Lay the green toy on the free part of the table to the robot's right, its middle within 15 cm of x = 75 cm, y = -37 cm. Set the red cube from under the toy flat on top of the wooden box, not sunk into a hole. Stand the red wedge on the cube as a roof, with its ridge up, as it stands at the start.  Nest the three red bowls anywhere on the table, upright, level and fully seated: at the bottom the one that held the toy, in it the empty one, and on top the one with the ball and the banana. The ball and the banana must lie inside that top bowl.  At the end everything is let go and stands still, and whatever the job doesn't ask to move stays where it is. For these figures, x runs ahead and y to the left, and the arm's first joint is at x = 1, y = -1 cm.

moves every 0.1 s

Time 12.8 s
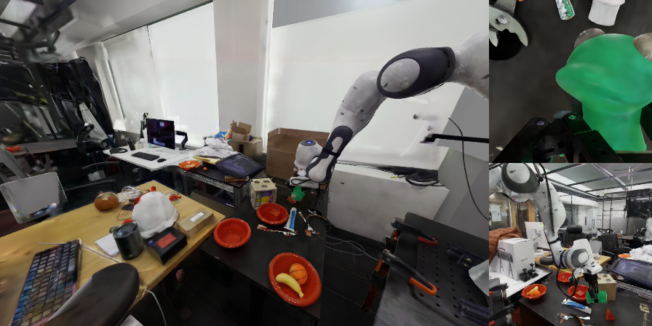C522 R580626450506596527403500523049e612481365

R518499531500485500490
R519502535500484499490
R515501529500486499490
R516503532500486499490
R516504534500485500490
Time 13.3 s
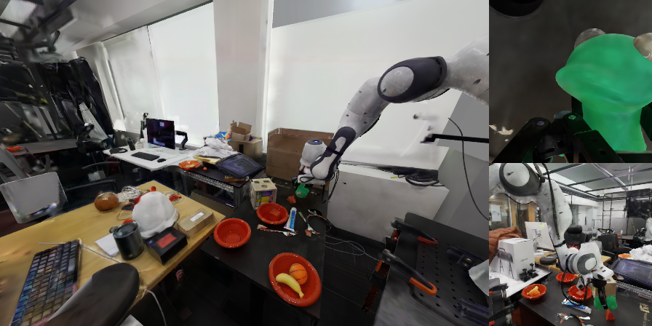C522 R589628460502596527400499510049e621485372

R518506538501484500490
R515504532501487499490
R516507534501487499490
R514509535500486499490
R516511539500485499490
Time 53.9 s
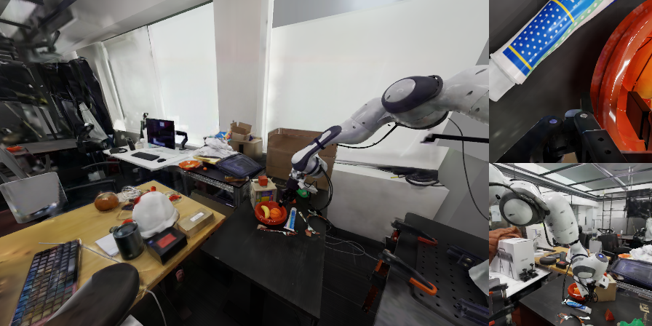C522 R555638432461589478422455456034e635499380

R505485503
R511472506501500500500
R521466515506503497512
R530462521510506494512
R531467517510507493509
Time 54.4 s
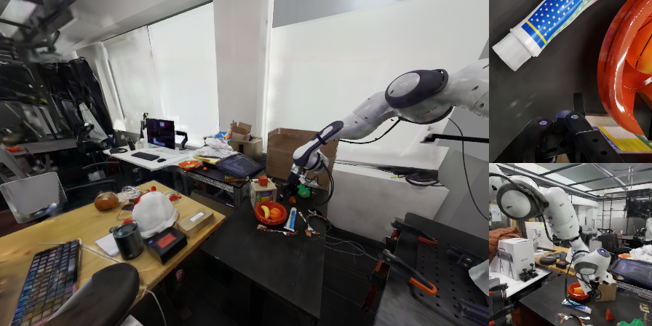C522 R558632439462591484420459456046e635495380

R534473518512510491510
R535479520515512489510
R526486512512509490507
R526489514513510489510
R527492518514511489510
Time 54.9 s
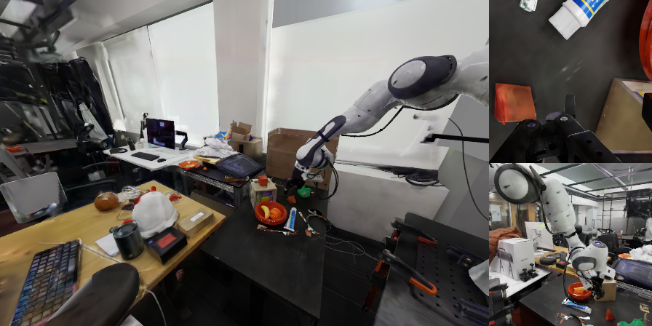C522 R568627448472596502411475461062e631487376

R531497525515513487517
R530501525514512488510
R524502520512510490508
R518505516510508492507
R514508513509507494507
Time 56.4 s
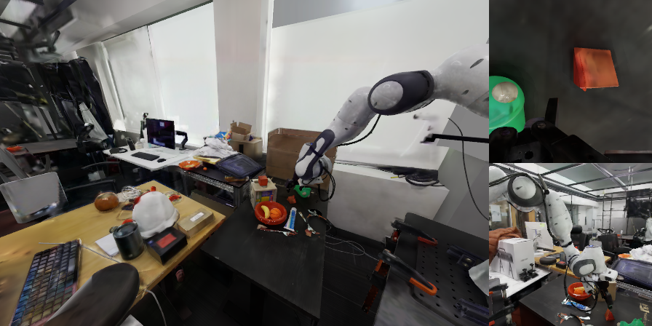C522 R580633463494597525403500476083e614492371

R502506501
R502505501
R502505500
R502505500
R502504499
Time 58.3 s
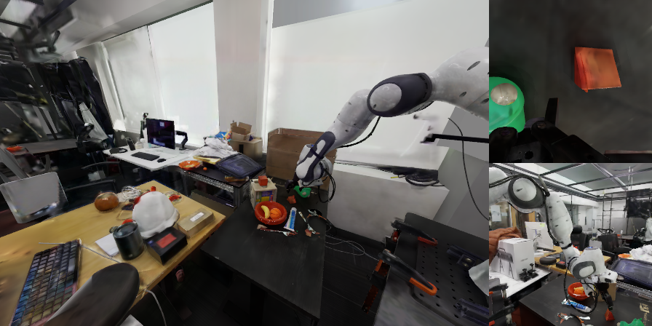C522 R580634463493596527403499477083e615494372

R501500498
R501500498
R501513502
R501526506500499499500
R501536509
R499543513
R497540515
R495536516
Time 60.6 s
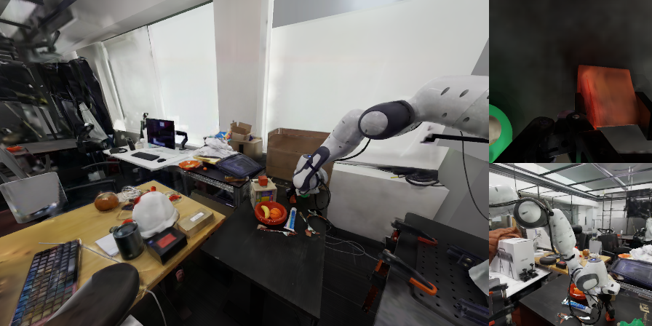C522 R579650467493596526403499476044e615510374

R499474499
R490453497
R482434494
R473422488498502499490
R467417484498503498490
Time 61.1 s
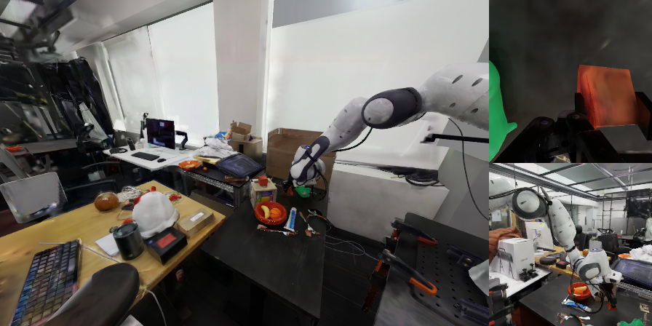C522 R572634471491596528403498474044e613500372

R466417481498504498490
R467420481498505498490
R467425481498506498490
R466428483499506498490
R458437484499506498490
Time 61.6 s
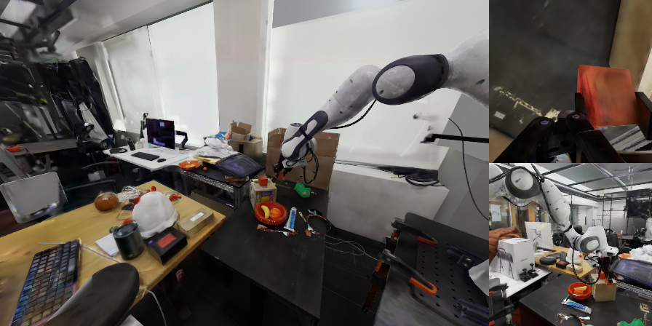C522 R555606468492596527403499475044e607484363

R450445485499506499490
R449463488500506499490
R452479492501505499490
R459492495501505499490
R470500499501504499490
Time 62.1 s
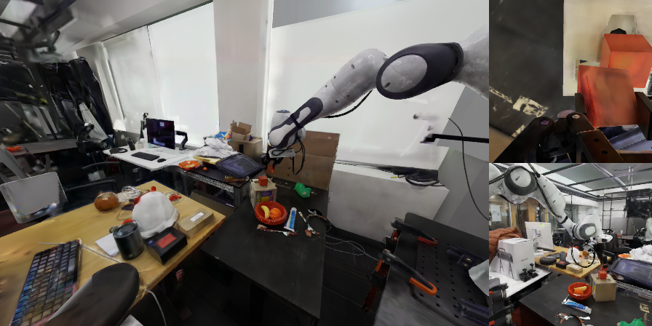C522 R536593463493597525402498478044e602482357

R476509503502504499490
R481513504502504498490
R483514504502504498490
R484512503502503499490
R488511503502503499490
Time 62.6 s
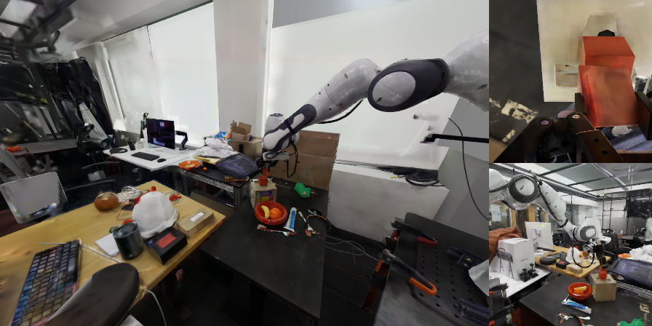C522 R531597462493597525402499479044e599488358

R492509503502503499490
R495509502502503499490
R496508502502503499490
R496507501502503499490
R496507502502503500490
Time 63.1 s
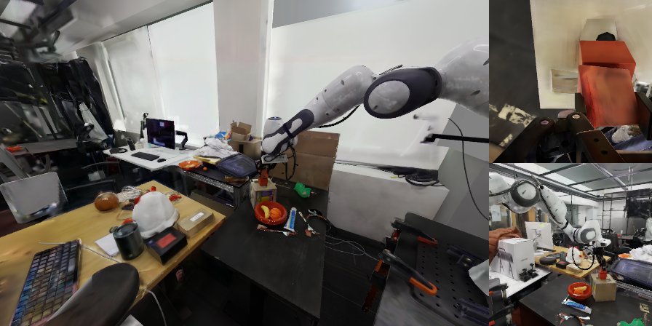C522 R529602463494597525402499479044e598492358

R496505501502503500490
R496502502502502500490
R496500502502502500490
R496499502502502500490
R497499502502502500490
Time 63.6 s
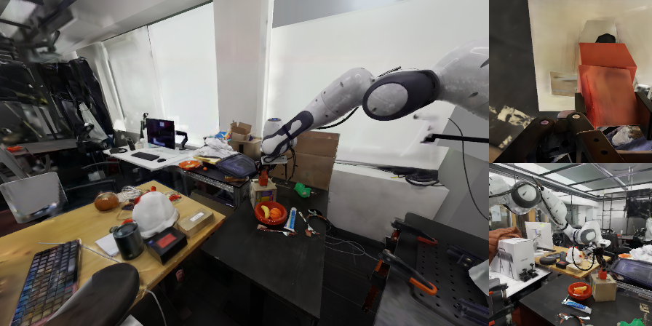C522 R529603463494597525402499479044e598493359

R497499501502503500490
R497499501502502500490
R497499500
R497500500
hold
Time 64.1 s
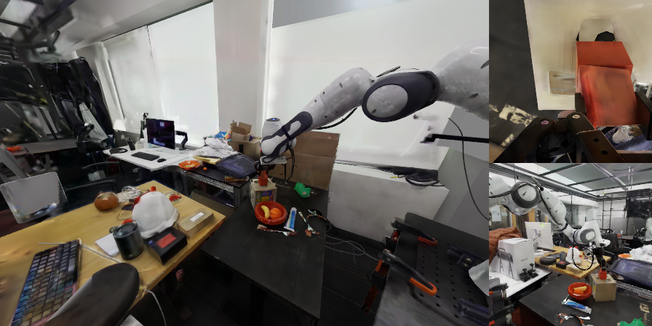C522 R528602463495596526402500481044e597493358

hold
hold
hold
hold
hold
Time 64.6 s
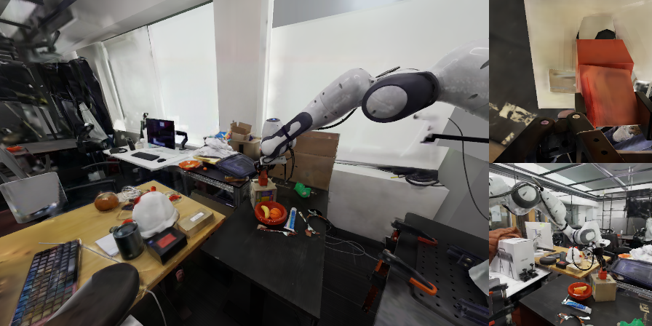C522 R528603463495596527402500481044e597493358

hold
R500500499500500500531
R500500499500500500531
R500500499500500500531
R501500499500500500523
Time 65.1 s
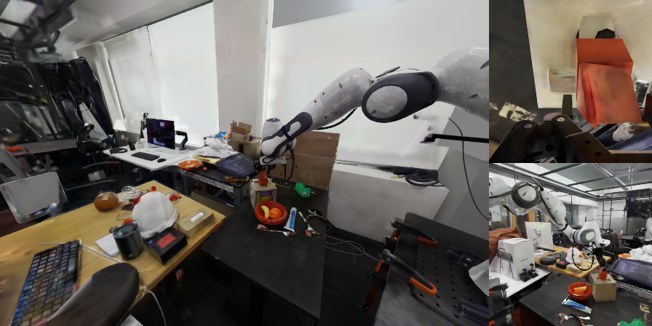C522 R528602463495596527402500481062e597493358

R501499499500500500513
hold
R501488495
R502477492
R503463488
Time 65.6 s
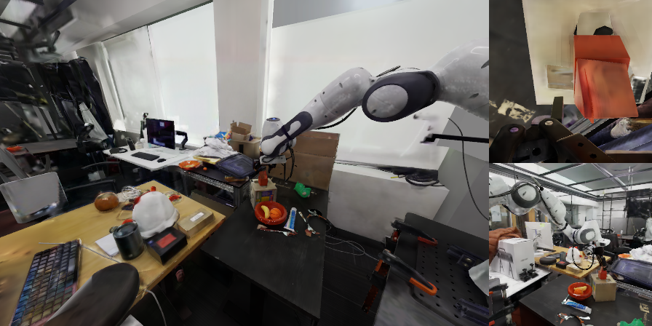C522 R527600464494596528402500481076e597492357

R506452483
R508453481
R510458479497501499500
R512473481497501498500
R513485483497501497500
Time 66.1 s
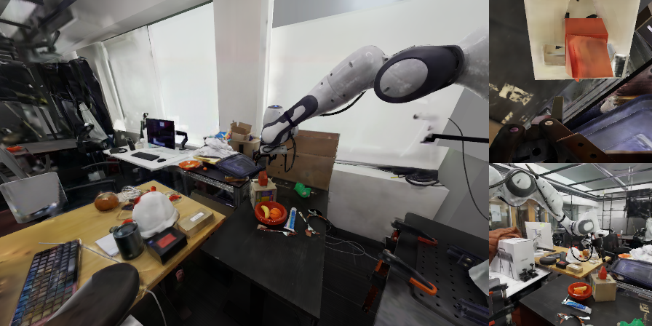C522 R526587462492595529402498481076e598482354

R512494486497501497500
R511497488497500497500
R509497490497500497500
R508496491498500497500
R506495492
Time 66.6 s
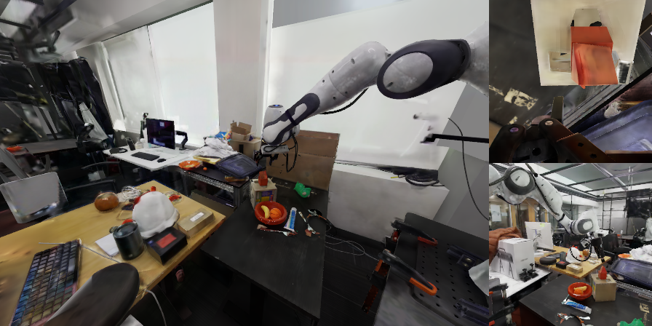C522 R528587460494596528402499481076e598480353

R504495494
R503497496
R502499499
hold
R500502502
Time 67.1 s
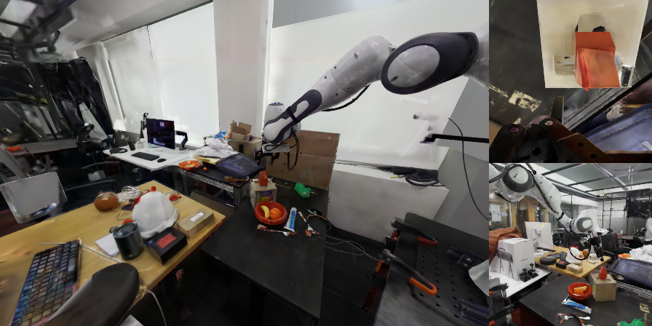C522 R530585458495596527402500481076e599478352

R499502502
R498501502
R498501502
R498501502
R498501502
R498501502
R498501502
R498501502
R498501502
R498501502
R498501502
R498501502
R498501502
R498501502
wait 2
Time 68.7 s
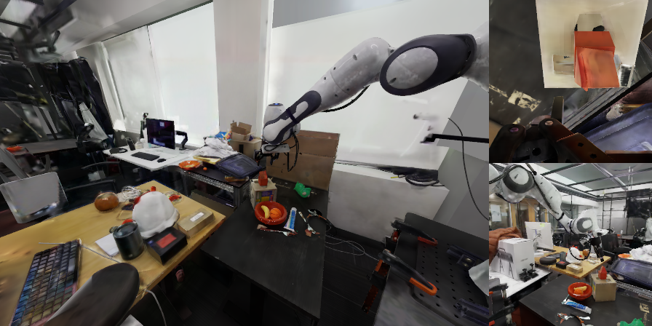C522 R529586458495596527402500481076e599479352

hold
hold
hold
hold
hold
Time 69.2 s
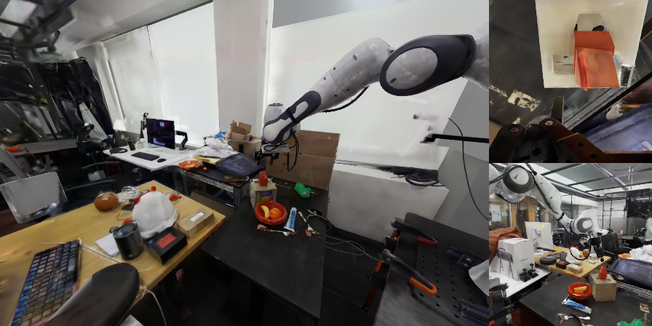C522 R529586458495596527402500481076e599479352

done
